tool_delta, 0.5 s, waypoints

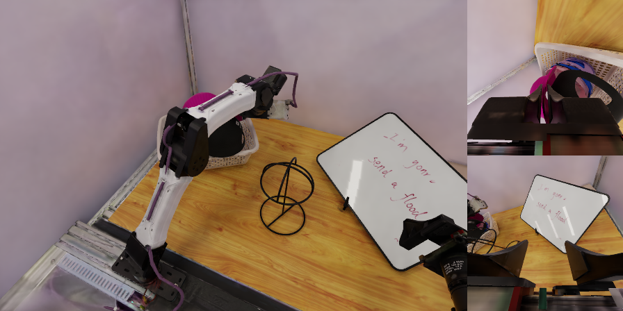R 406 497 239, 34 21 92, 87 29 -39, 85. L 28 540 724, -9 71 70, -5 70 -71, 8. Camera 732, 0 73 68, 100 1 0

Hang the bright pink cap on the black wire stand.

R500500500 L490500489497501503492
